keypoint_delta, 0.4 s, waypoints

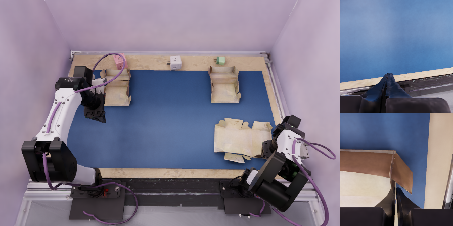R 414 921 295, 24 97 -4, -10 -1 -99, 1. L -269 800 415, 17 97 20, 99 -17 -1, 0. Camera 959, 0 88 48, 100 0 0

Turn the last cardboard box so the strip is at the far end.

R435493538490499530507500541
